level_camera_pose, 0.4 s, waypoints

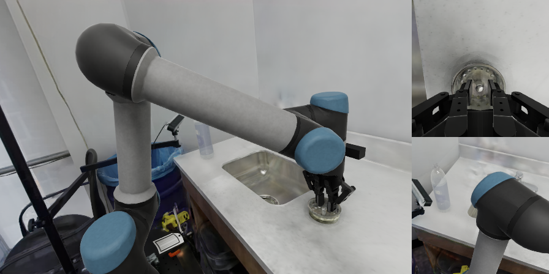R 271 409 464, 1 100 0, 43 0 -90, 24. Camera 452, -5 33 94, 99 16 0
R568602366501600500543500410024

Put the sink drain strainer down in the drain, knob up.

R567606366500600500544500410024
